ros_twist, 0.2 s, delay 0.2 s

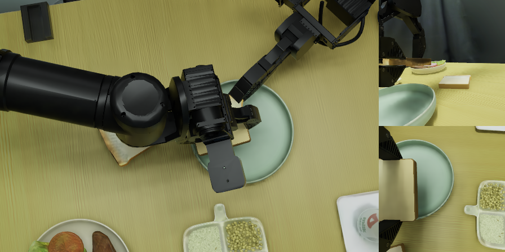R 437 52 106, 3 19 -98, 6 -98 -18, 93. L 381 96 124, 55 -81 -18, -1 21 -98, 10. Camera 566 -31 1080, -15 3 -99, 18 98 0

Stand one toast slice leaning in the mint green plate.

right_twist: {linear: {x: 0.003, y: -0.002, z: 0.000}, angular: {x: 0.00, y: -0.01, z: -0.01}}
right_gripper: {position: 0.108}
left_twist: {linear: {x: 0.004, y: 0.001, z: 0.003}, angular: {x: 0.00, y: -0.01, z: -0.01}}
left_gripper: {position: 0.003}
